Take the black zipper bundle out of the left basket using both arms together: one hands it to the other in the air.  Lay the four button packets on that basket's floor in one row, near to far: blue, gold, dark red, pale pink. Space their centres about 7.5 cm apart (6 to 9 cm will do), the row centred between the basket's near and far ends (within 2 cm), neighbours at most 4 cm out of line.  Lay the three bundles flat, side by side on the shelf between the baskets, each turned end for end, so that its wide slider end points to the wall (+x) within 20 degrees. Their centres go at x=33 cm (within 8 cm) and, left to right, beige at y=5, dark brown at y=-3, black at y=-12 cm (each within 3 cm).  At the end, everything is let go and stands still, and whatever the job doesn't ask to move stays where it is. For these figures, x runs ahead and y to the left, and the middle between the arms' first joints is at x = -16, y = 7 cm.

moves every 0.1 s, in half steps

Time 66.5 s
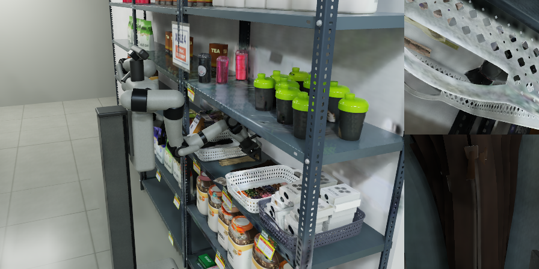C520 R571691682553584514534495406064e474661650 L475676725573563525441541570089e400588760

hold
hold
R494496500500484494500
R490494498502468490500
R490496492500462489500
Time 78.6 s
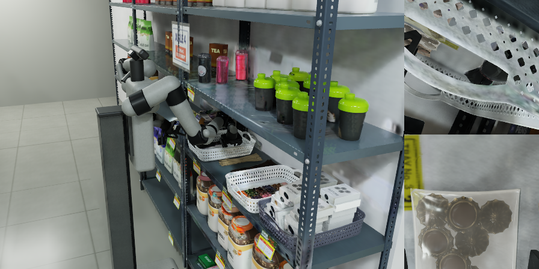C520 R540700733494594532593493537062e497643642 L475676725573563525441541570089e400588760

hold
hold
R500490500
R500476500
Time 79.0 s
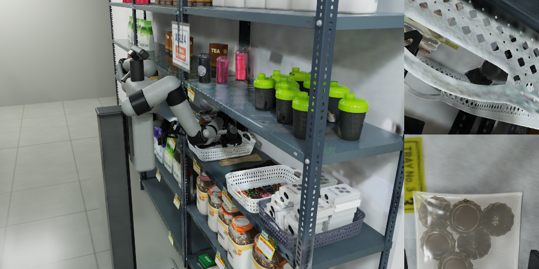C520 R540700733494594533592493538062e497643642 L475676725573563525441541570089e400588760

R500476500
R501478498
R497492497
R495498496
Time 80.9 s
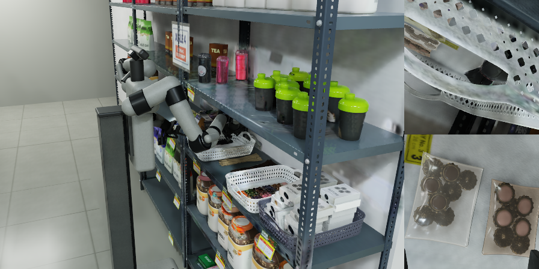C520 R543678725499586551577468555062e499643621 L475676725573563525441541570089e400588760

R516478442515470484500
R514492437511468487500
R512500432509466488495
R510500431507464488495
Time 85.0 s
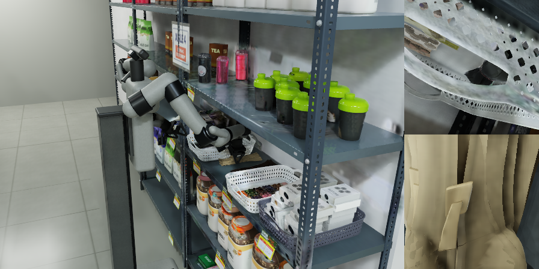C520 R545702700499599514471486595040e505634621 L475676725573563525441541570089e400588760

R501504498498500499462
R501496498
R501490498
R501482496502502501490
R504474495506502500490
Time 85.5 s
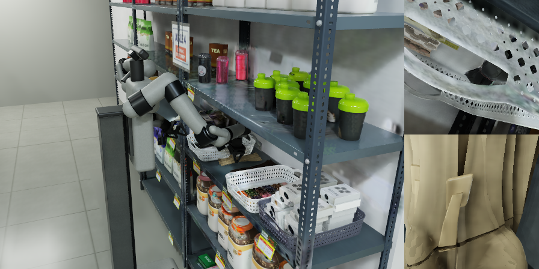C520 R545701700498599514472486595039e505634621 L475676725573563525441541570089e400588760

R507474492509502499490
R506478491509502499490
R506486496506502500490
R502494501
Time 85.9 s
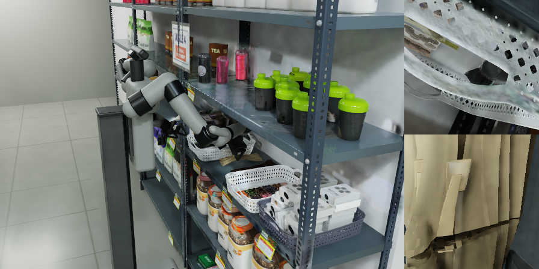C520 R546697698500598517472483594039e505633617 L475676725573563525441541570089e400588760

R499498504
R499498504
hold
R499498504
hold
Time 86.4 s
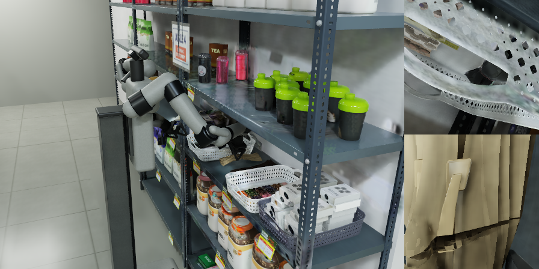C520 R546697698499598518472482594039e505633617 L475676725573563525441541570089e400588760

hold
hold
hold
hold
R506474491517506500490
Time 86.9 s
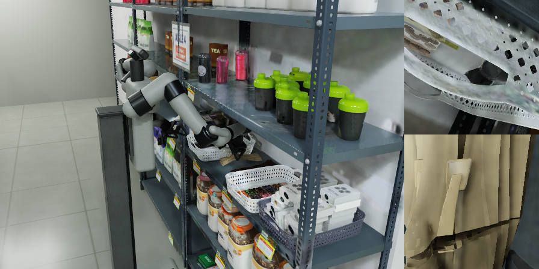C520 R546695699499598521473479594039e505633615 L475676725573563525441541570089e400588760

R509448482532512500490
R515446467533518498490
R509460465529520496490
R501466470529522498490
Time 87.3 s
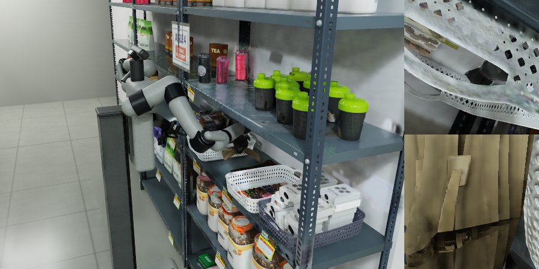C520 R549684695505589545484457589039e500634600 L475676725573563525441541570089e400588760

R502466473529524498490
R501470475527526502490
R497474480526524506490
R493482484521524513490
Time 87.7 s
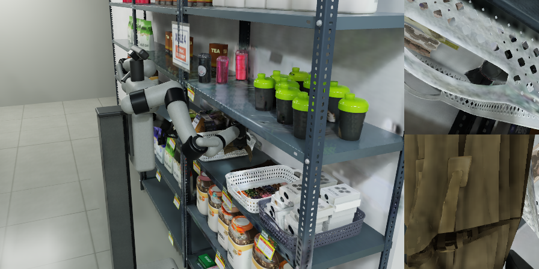C520 R550676691514579560501439579039e493637589 L475676725573563525441541570089e400588760

R492484488519526518490
R490486492520526521490
R488486493519526523490
R488488491516526524490
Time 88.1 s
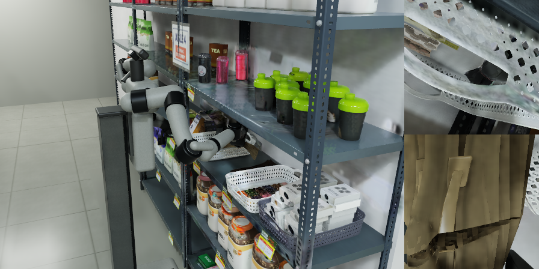C520 R548672689515572568525431567039e487639584 L475676725573563525441541570089e400588760

R490486494517526522490
R491484494520526521490
R488486493519526523490
R488488493519526523490
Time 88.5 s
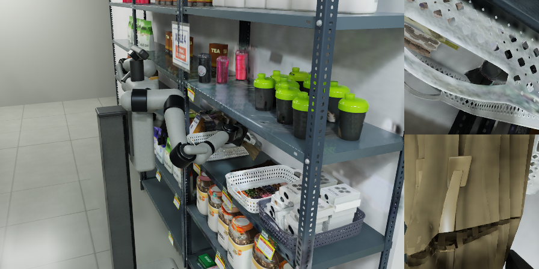C520 R547669688518565574546428552039e482641581 L475676725573563525441541570089e400588760

R488486493519524523490
R490486494519524523490
R491486494519526523490
R490486503521528519490
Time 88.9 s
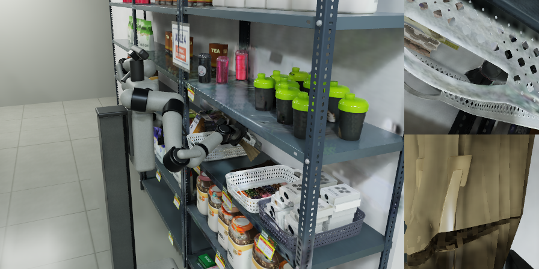C520 R546665686523558578565431532039e476644579 L475676725573563525441541570089e400588760

R489486511521528517490
R491488522521530513490
R495488530522532509490
R491488535523532507490
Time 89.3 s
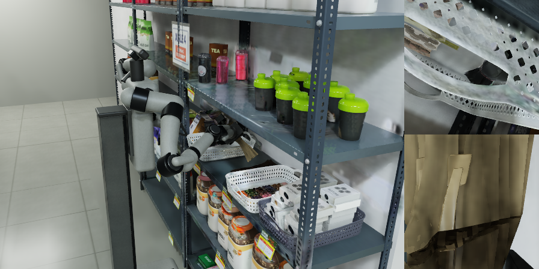C520 R545663690538547579577436501039e470652583 L475676725573563525441541570089e400588760

R496488533521532506490
R505490521512528507490
R509488521516530513490e508522535
R505496521515526521490
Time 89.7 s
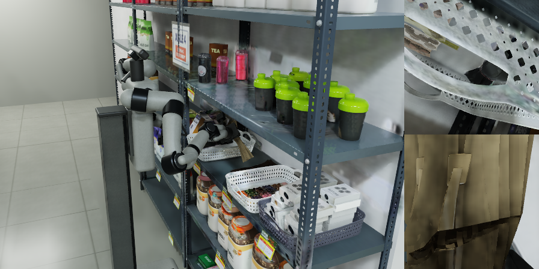C520 R545664694551543574580445477039e473652586 L475676725573563525441541570089e400588760

R506502517514524525490
R509504514515524527490
R507506516514524529490
R508512514514524529490
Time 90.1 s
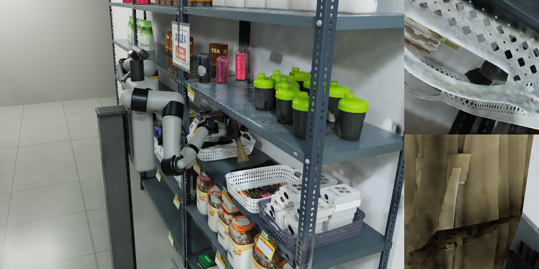C520 R547665696556547568583463458039e472659597 L475676725573563525441541570089e400588760

R505512515514524529490
R505512515514524529490e490528563
R507510516514526529490e491524565
R512516513511526528490
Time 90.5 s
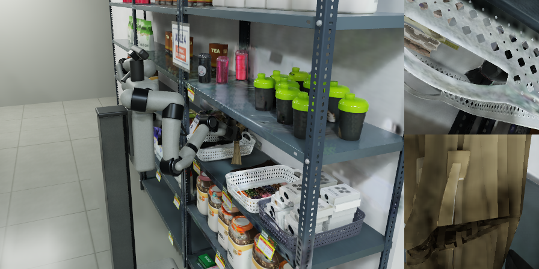C520 R548669698557554562579485440039e469665610 L475676725573563525441541570089e400588760

R519518512511526528490
R522524511508526529490
R523528511505526530490
R525530512505526530490
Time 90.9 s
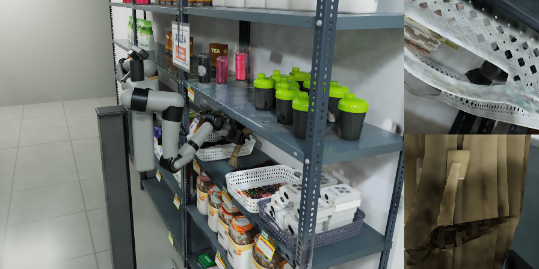C520 R552674698556563554569500427039e468668624 L475676725573563525441541570089e400588760

R525528512505526530490
R526532515504526529490
R528534515501524526490
R534542518495522524490
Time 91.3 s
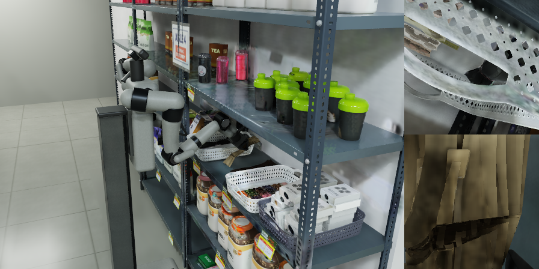C520 R558684700550575542550514415039e469665642 L475676725573563525441541570089e400588760

R538548519489520522490
R523526518493512512490
R521518517493508506490e510476547
R527530513490510509490
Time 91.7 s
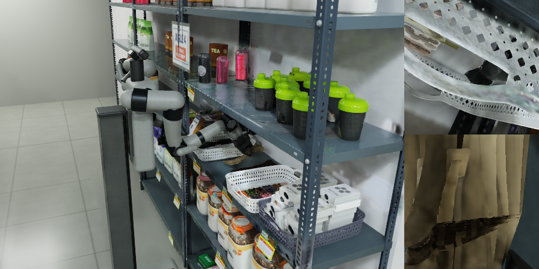C520 R563692700547583531540511409039e472661652 L475676725573563525441541570089e400588760

R515522521499504508490
R515508517499502502490
R519510512497502501490
R515512510
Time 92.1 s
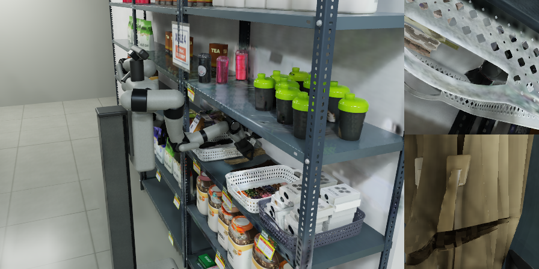C520 R565698703542587528537512408039e475657657 L475676725573563525441541570089e400588760

R510506506498502499490
R507502503498502499520e500490517
R506500502500500500520e497494514
R501500509504498501518
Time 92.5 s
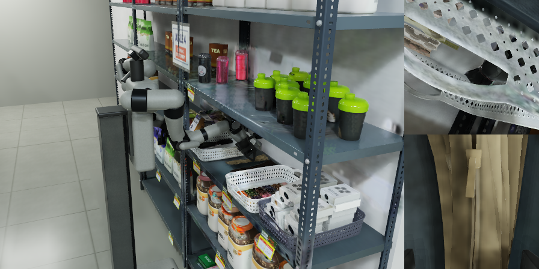C520 R567699702542587525536510407054e475656659 L475676725573563525441541570089e400588760

R499500508
R499500508
R500498506
R500500506
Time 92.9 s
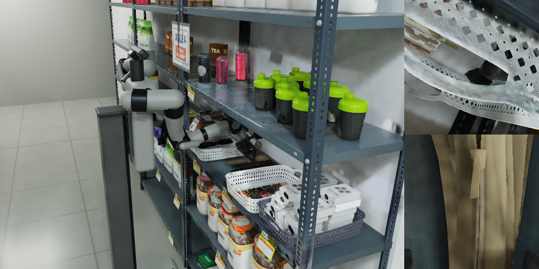C520 R566699703542587526536510407057e475655659 L475676725573563525441541570089e400588760

R492480499
R483460493
R486460492
R492476493
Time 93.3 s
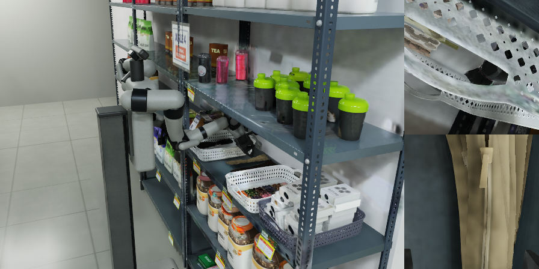C520 R564693702542587527536512408057e474656660 L475676725573563525441541570089e400588760

R494494493
R495498496
R497498497
R499498497
R499498497
hold
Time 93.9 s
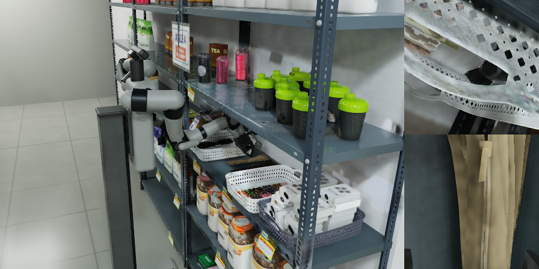C520 R564693702541587527536512408057e473657658 L475676725573563525441541570089e400588760

R495482491501490486500 L501496498497500497500
R493464484506480474500 L501492496497500492500
R489466479507474471500 L501490496495500491500
R491470475505476470500 L500490494495502491500
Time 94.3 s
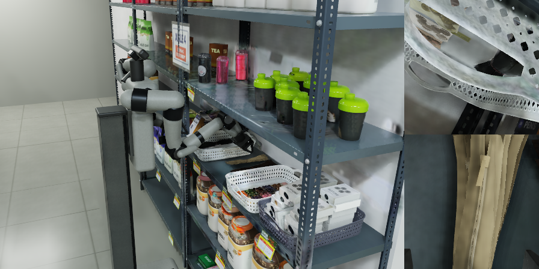C520 R562685699552578536550507414057e471663646 L477673724577559523445546570089e400588760

R491472473507472472500 L498492495494502493494
R495472470507468477500 L494494498494500493494
R500478457504466478500 L496494499494498493495
R503478449504466480500 L497492497494500493500
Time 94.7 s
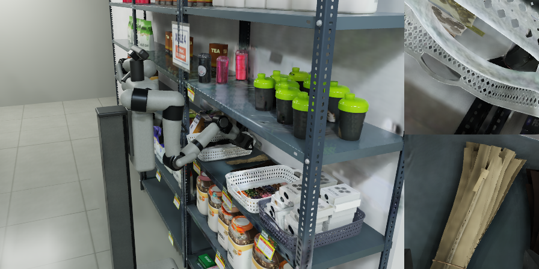C520 R561679692554567552569501427057e471666625 L477671723581555520448551568082e399588759

R503478448502464479500 L497494497494500493500
R502480451503462482500 L496492499494500493500
R500482451503464482500 L498492495494500493495
R498480450503464482500 L496492499495500491495
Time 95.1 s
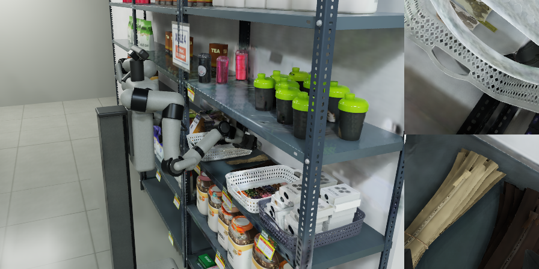C520 R562674682547558567585492447057e471664605 L477669722584551517452557567078e399588759

R494482455504462484500 L497494497495500491500
R497482452504464484500 L497494497494500493500
R495484457506464485500 L497494497494500493500
R495486459507462488500 L497494497496500494500
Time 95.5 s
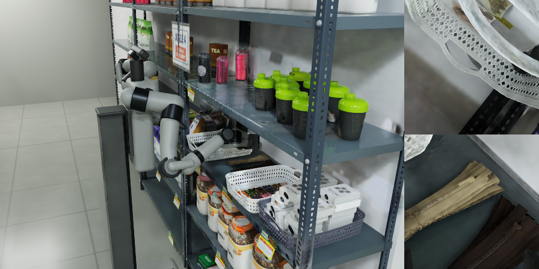C520 R562668673534549580594483471057e468660593 L477667721587547515456562565077e399588759

R496492460508462490500 L499494497496500494494
R498488461510462491500 L499492497495500491494
R497486464511462494506 L499492497495500491495
R500484461511462494506 L499492497494500493500
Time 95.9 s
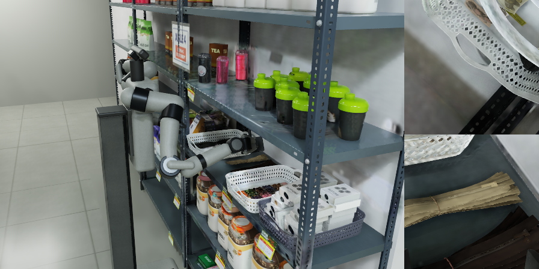C520 R561667665512542590598479496061e470657589 L477665720590542513460567563070e399589760

R501476464512464492506 L499494497494500493500
R504478467510470491500 L499492497497500492500
R502482477507478492500 L500494500498500495500
R504484480507482494500 L501496498497500497500
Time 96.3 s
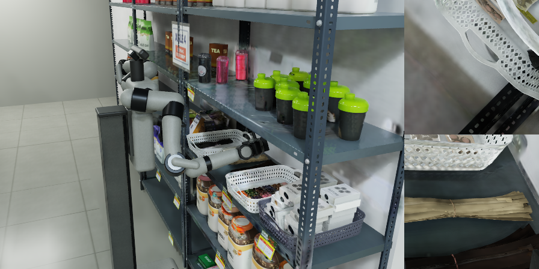C520 R561664660496536593596475514064e475654588 L477663719592538512463570561070e399590760

R503484482507482494500e527474487 L500498500497500497500
R502486484504484495500e526468482 L498498499
R499490487502484494500 L500496500497500497500
R501490487504488495500
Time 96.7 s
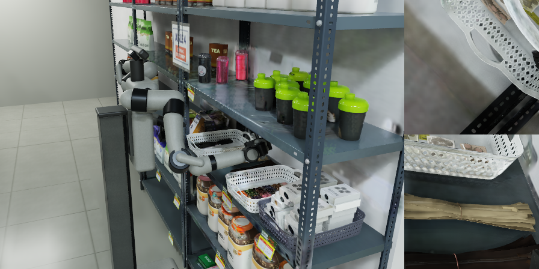C520 R561662657488534593593472522065e479650587 L477663719592537510465572560070e399590760

R500492489505488498500e520474487 L500498500499500497495
R500490489506486496500e526466484 L500496500499498497495
R504492489501492496500
R505490493
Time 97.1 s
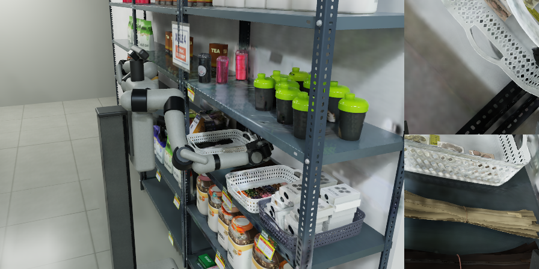C520 R561661655482531593591470528065e483646585 L477663720593536511465572560065e399590760

R501494498
R498496499
R498496499
R501496498
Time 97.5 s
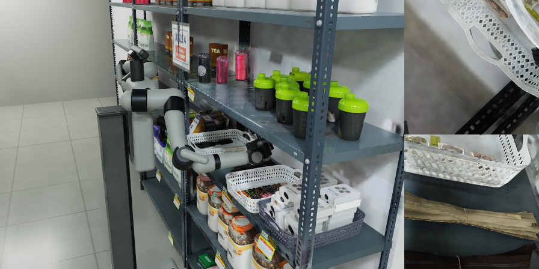C520 R561661655481531593591470528065e483645585 L477663720593536511465572559065e399590760

hold
hold
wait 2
L504500500498500499500e502504501
L514502497495500496500e507514505
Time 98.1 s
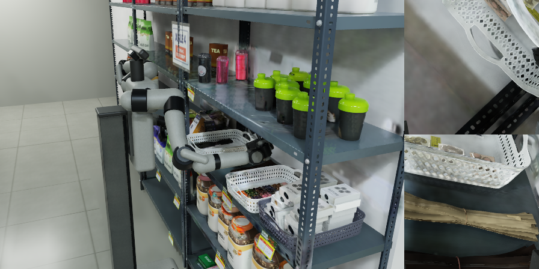C520 R561660655481531593591469528065e483645585 L478663719593535511465573559065e399591760

L527504496491498494500e514530508
L540508492486496492500e520544510
L554510489482494491500e526558510
L564508484477492489500e531572508
